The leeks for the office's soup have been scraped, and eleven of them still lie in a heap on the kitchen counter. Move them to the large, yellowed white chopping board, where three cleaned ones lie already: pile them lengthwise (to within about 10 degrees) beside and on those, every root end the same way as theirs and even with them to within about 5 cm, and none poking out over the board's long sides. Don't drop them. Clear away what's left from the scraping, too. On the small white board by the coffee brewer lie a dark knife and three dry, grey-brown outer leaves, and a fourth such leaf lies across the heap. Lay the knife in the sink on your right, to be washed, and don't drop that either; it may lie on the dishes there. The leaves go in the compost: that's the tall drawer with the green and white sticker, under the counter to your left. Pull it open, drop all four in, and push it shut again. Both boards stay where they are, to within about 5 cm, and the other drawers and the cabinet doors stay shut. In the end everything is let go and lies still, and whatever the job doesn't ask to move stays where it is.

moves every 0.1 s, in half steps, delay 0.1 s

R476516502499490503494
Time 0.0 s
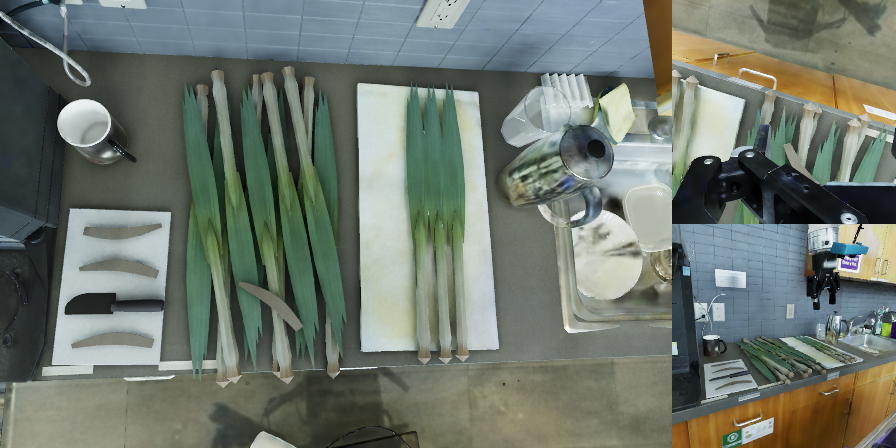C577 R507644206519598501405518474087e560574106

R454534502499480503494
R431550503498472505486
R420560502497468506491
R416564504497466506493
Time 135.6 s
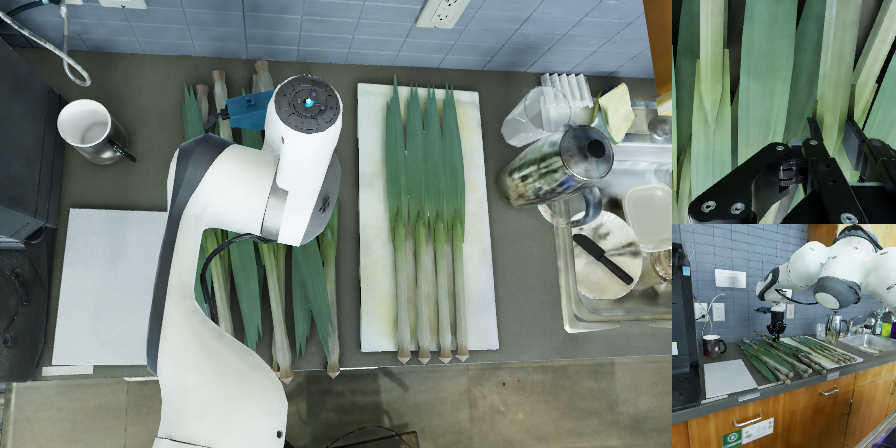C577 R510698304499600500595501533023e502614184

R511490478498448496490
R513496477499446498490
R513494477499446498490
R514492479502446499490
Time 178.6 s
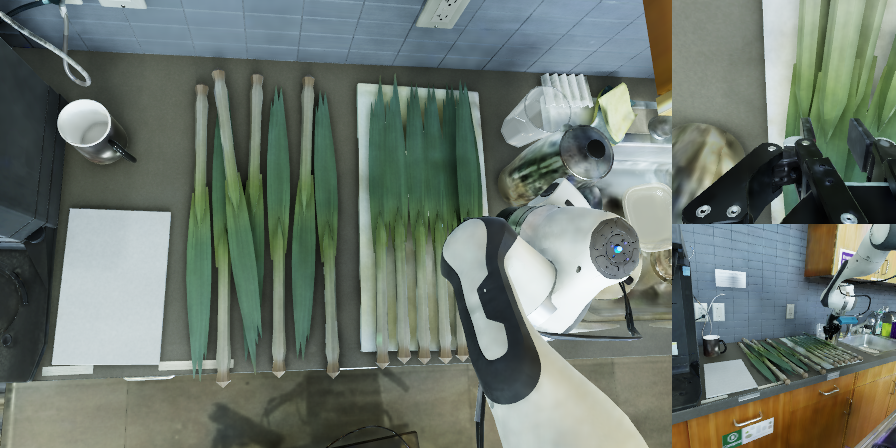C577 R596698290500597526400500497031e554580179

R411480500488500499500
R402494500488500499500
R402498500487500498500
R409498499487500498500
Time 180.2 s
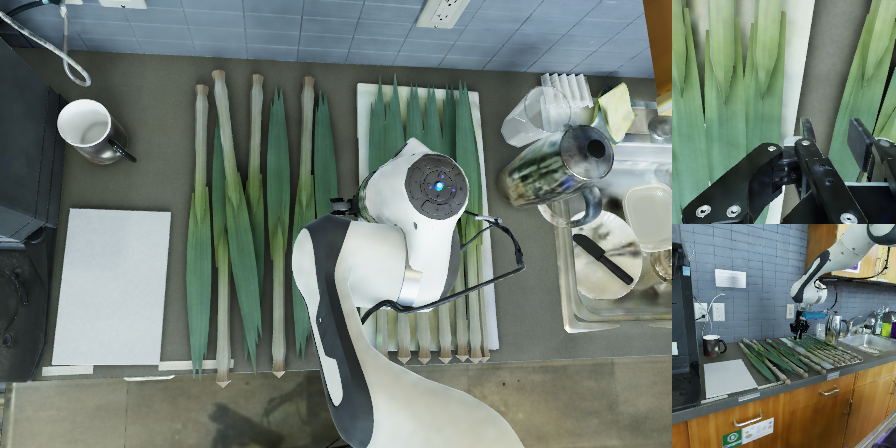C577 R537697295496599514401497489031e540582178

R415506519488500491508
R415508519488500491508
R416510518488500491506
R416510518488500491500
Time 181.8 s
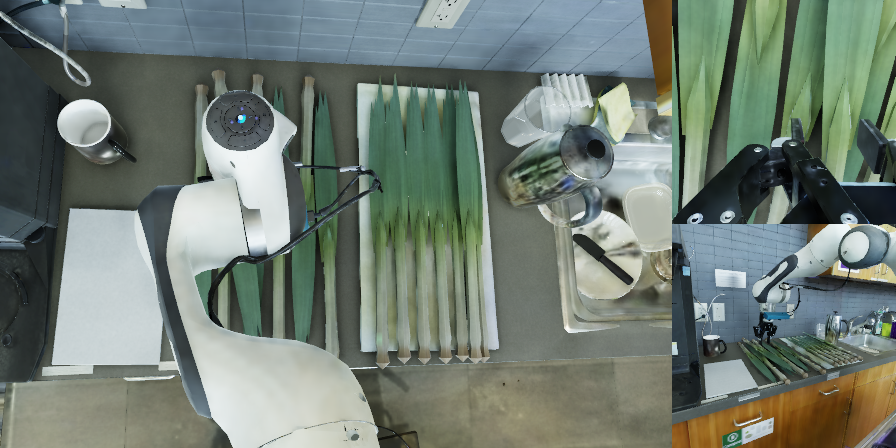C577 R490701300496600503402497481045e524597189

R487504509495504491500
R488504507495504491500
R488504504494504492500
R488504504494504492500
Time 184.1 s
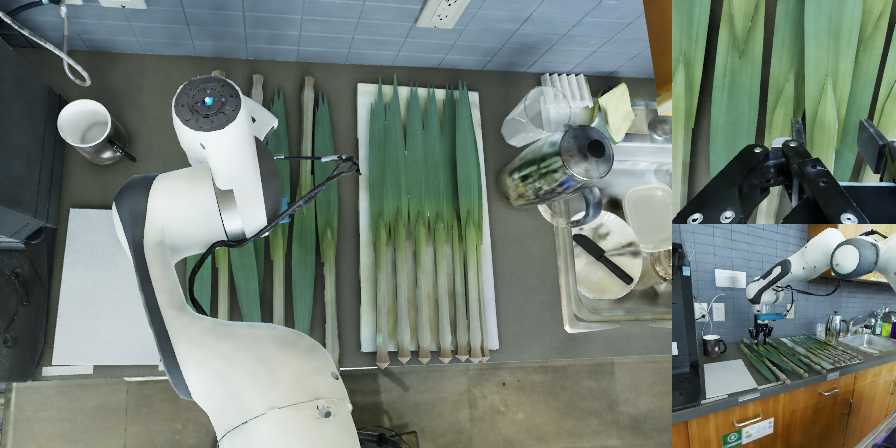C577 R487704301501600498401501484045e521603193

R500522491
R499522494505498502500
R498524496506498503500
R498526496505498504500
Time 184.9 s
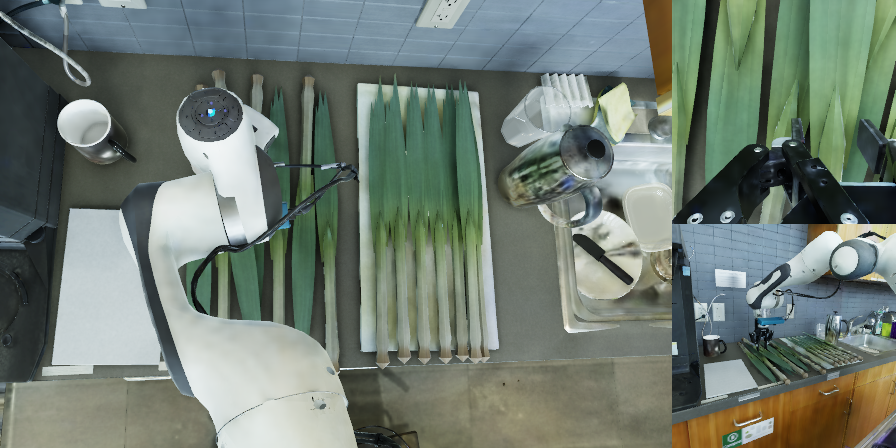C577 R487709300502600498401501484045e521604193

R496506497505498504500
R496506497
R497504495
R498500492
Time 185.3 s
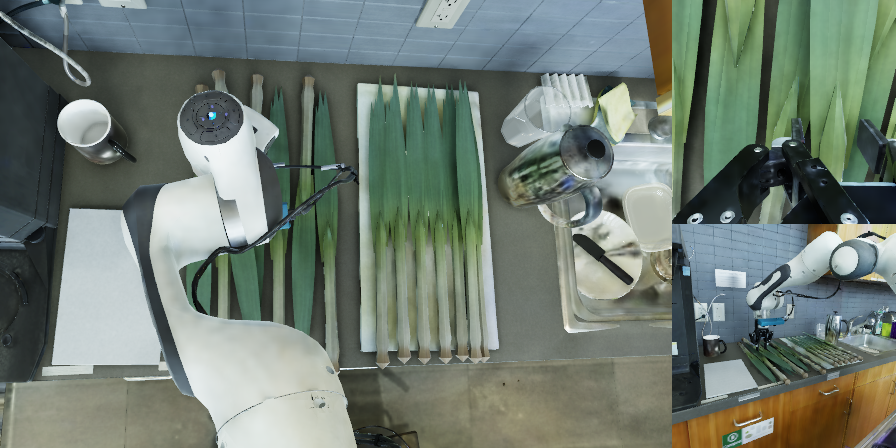C577 R487710301501600500401501483045e521604193

R498496492
R496492493
R496492493
R498494496
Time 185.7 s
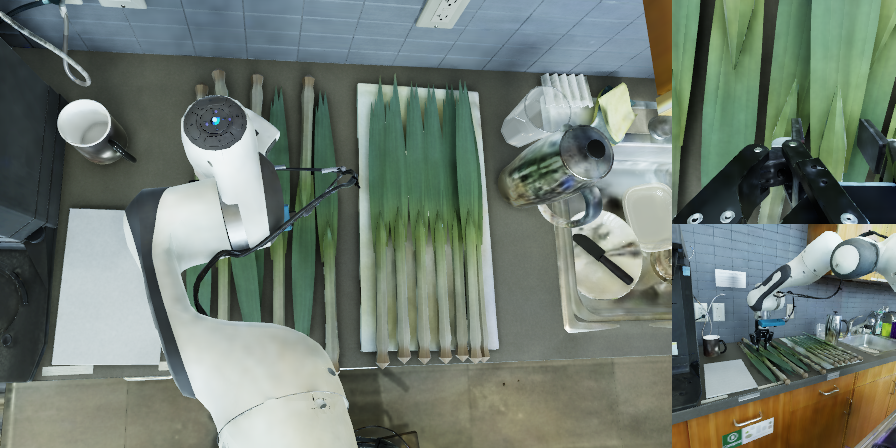C577 R487710300500600500401500483045e521603193

hold
hold
hold
hold
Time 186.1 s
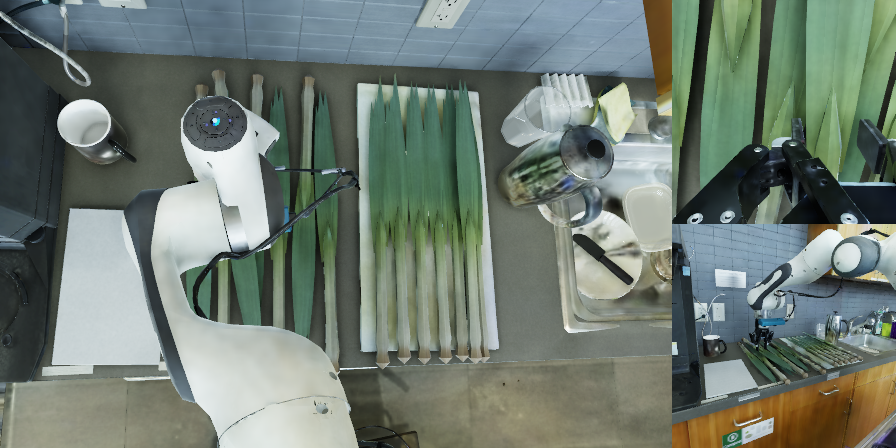C577 R486709300499600500401499483045e521602192

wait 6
R501502502499500498460
R501502502499500498460
R501502502499500498460
R501502502499500498469
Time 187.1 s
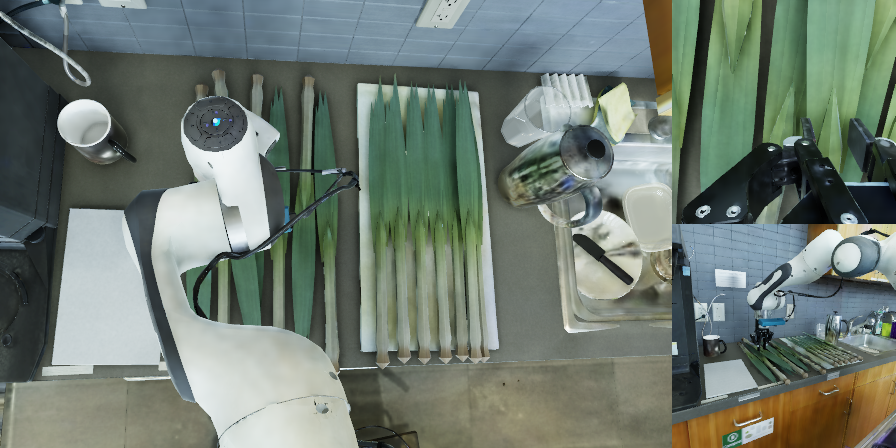C577 R486709300499600500401499483023e521602192

R502502504499500498477
R502502504499500498478
R502502504499500498478
hold
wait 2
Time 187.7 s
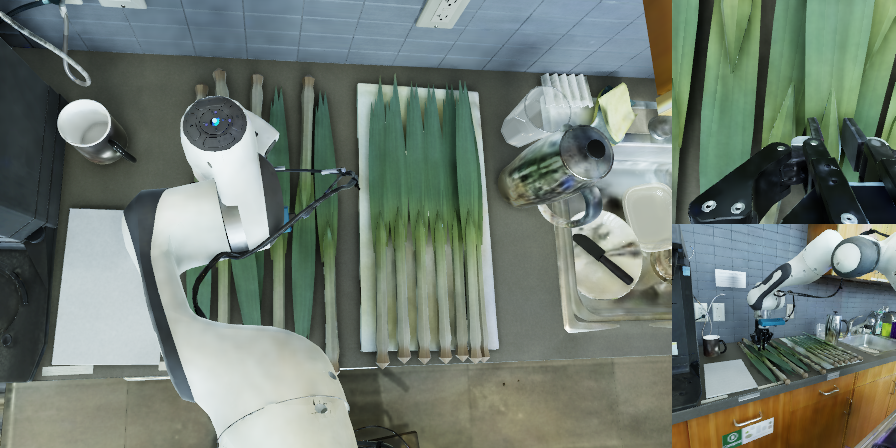C577 R486709300500600500402500483022e521603192

hold
R501472502
R501444502
R507418501502506499490
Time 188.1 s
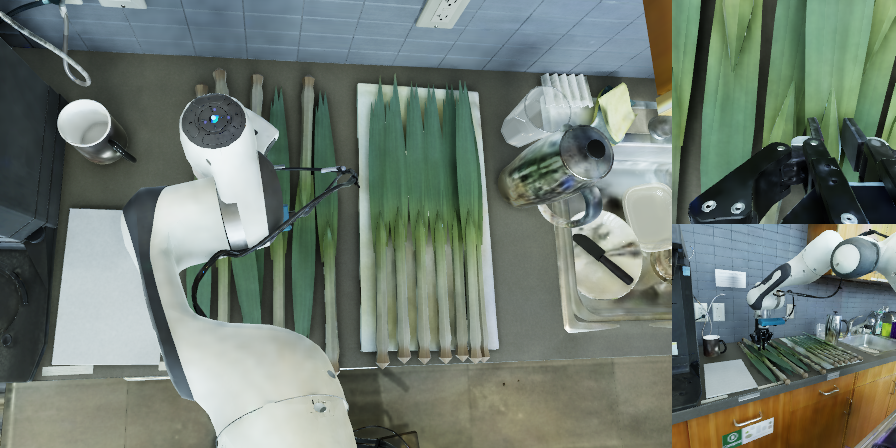C577 R487708300500600499401500483022e521603192

R511396494500512500490
R525410484500528500490
R536428478500540500490
R548454474500550500490
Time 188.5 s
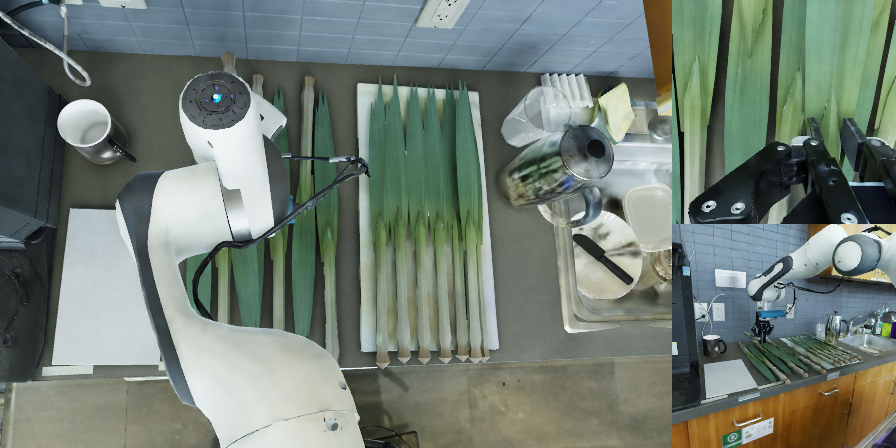C577 R490697303501600501400501493022e522600191

R554474469498554501490
R555486464496556502490
R553486460497558504490
R549484460498558505490
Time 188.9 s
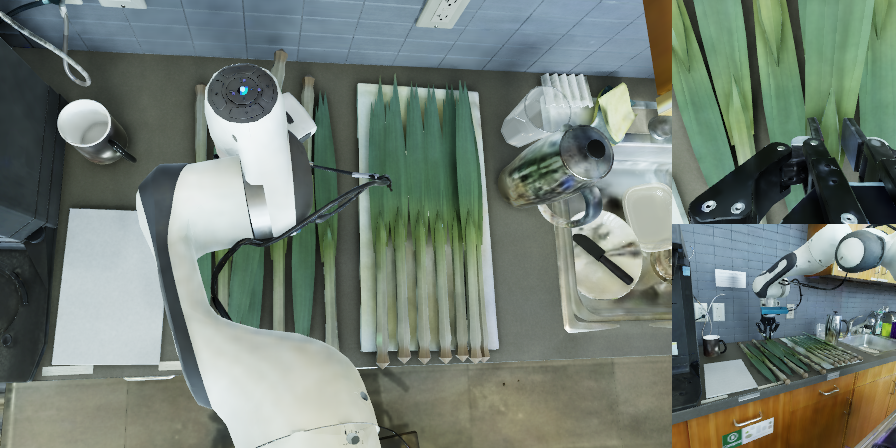C577 R499696303503600500402503519022e524598190

R546482459501560506490
R544482460502560508490
R544482463502560508490
R544484463502558508490
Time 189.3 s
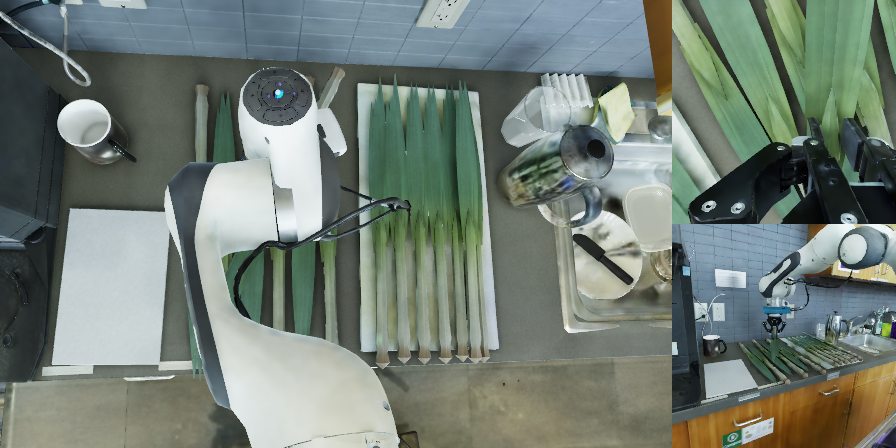C577 R508695301504600499412504547022e525595188

R543486466504558507490
R543486466504560507490
R541488467504560507490e532456467
R540488465502560508490e535458468
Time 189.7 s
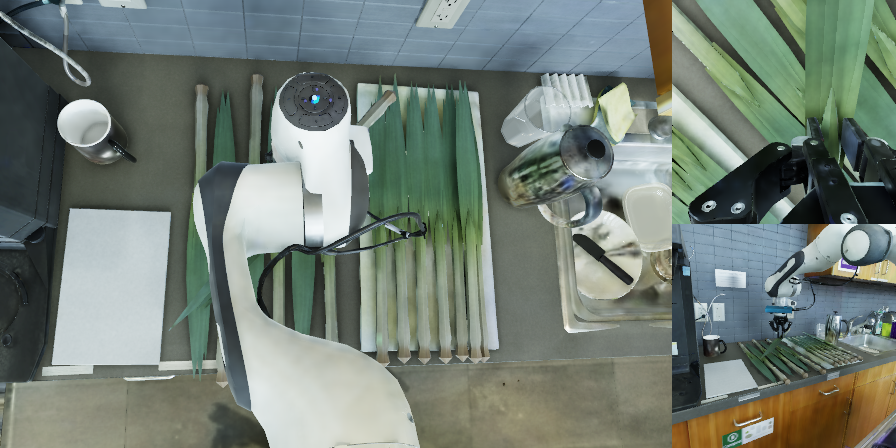C577 R517694300504600499429504570022e527593186

R541488467503558510490
R547488468504558507490
R547488468504558507490
R544490467505560509490
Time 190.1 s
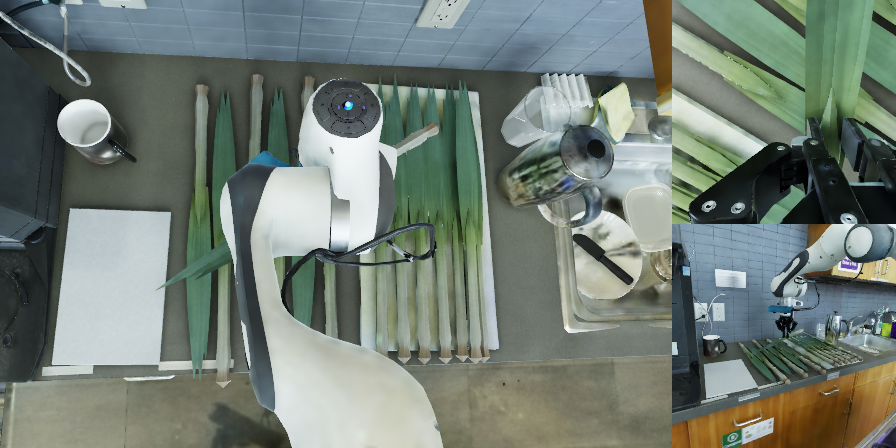C577 R525693298504600499451503587022e529590185

R542490468505560509490
R539490468505560509490
R539492468503558510490
R537492467503558510490
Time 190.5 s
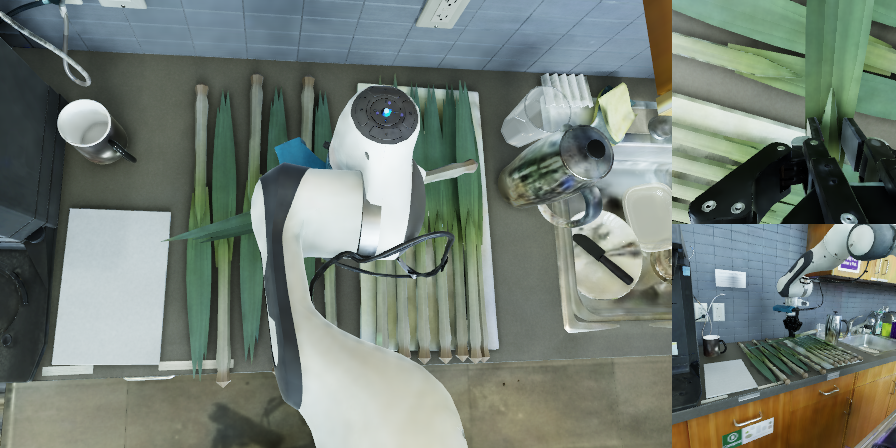C577 R535693297504600499479502598022e531589184

R537494467505558509490
R536494469504560507490
R535494468504560507490
R533496469505558509490
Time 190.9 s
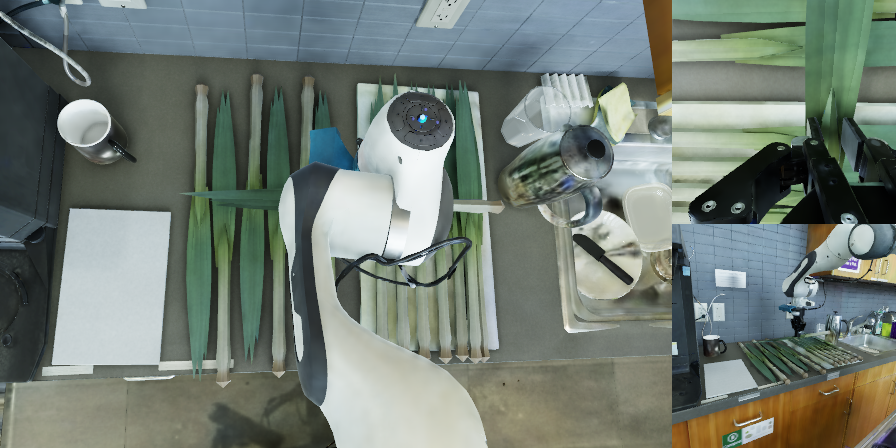C577 R543693296504600498507501600022e532588184

R534496470505558509490
R536496469505558509490
R536498469505560509490
R535498472505560509490
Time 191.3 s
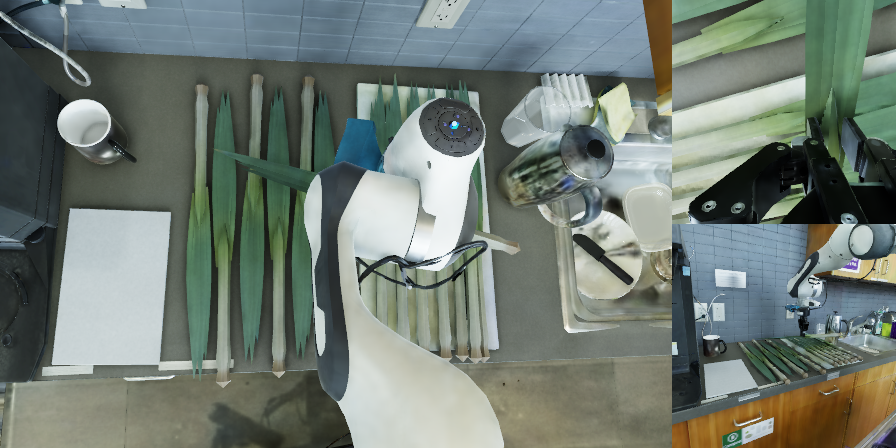C577 R552693295504600498535500594022e533587183

R535498472505560509490
R533500473505560509490
R535502472505558509490
R536504474505558509490e526478481
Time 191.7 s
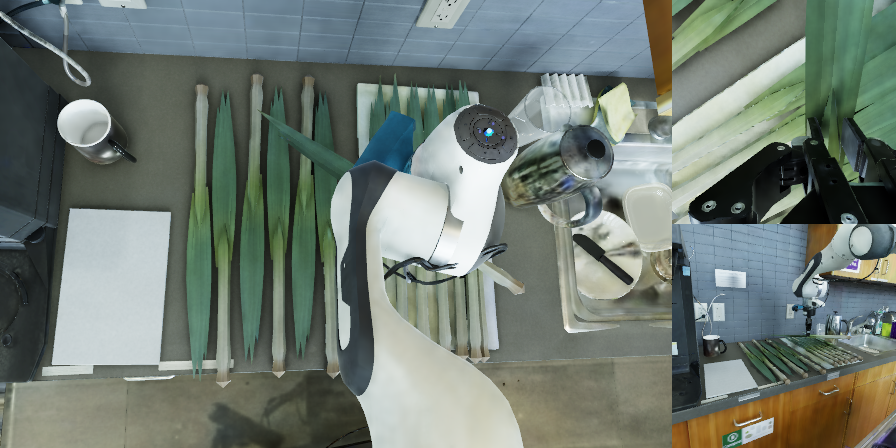C577 R560692293503600498560500580022e534587183

R537504476506560506490
R536506478506560506490
R538506477505560509490
R539506479505560509490
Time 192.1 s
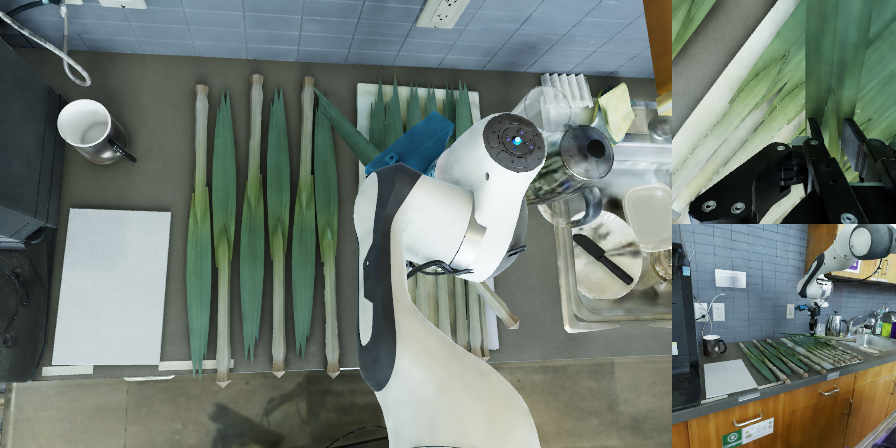C577 R568693291504600498580498559022e535587183

R542508482505560509490
R545510483504560507490
R545512483504560507490
R545514483503560505490
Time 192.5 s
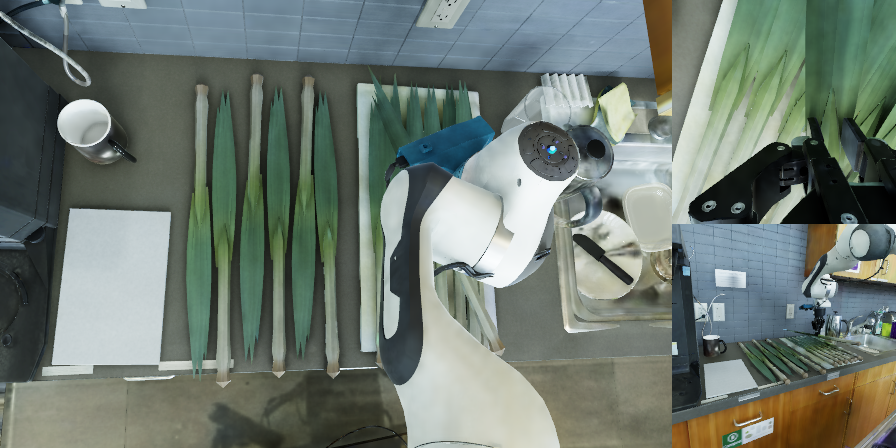C577 R576692290503600499594498534022e536587184

R542516482503556505490
R528516485503542505490
R519522485503530505490
R511526487503522505490
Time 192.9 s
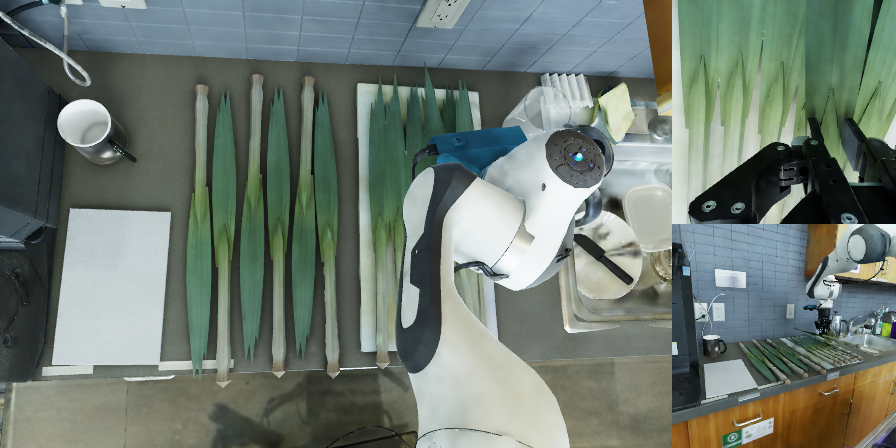C577 R583693289503600499599497513022e536588186

R509528488504518507490
R510528490504516507490
R510526490504514507490
R510524493503514505490
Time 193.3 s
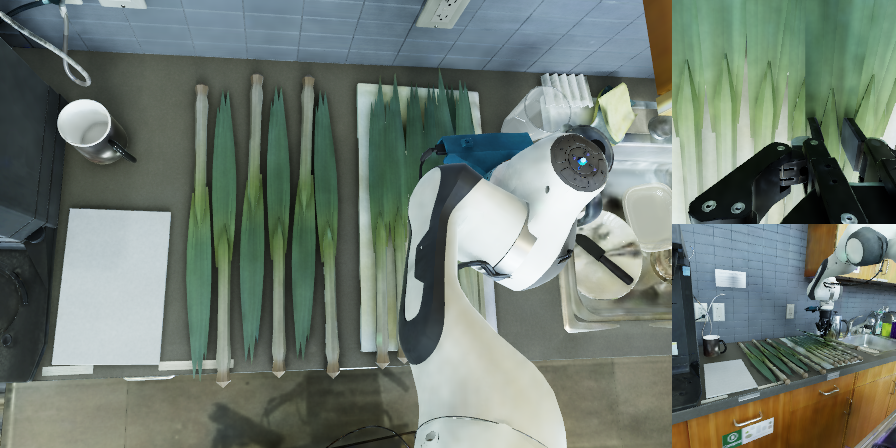C577 R585696288502600498600498508022e536589187

R508524494505512504490
R506524494505512504490
R502520495506510506490
R496516493504508507490
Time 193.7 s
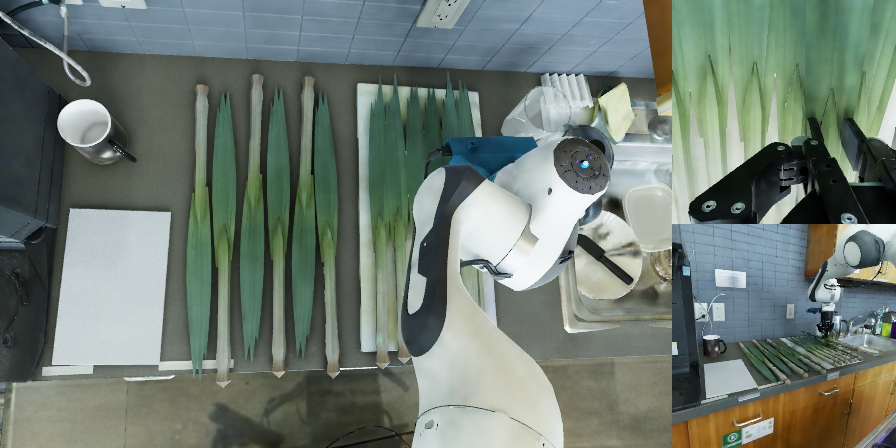C577 R587698288503600498600497504022e536590188

R494512494504508507490e506494494
R490510494504506507490e505492493
R492508493504506507490
R494508492503504505490
